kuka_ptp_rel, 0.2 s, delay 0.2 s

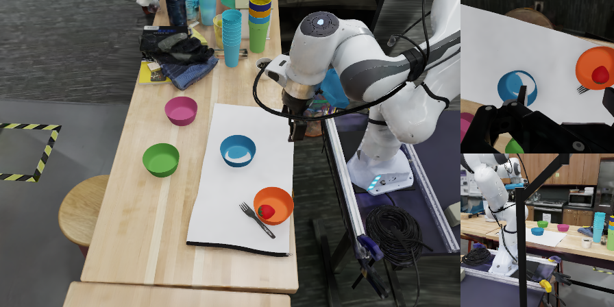R joints 3 -46 10 -152 0 109 6, 316 50 269, 3 -11 -99, -5 99 -11, 88. Camera 515 693 1012, -4 -60 -80, -100 7 0

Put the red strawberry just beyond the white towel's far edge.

PTP_REL {A1 1.99, A2 2.43, A3 0.26, A4 -1.52, A5 0.49, A6 3.90, A7 -1.21}
GRIP(58.3)
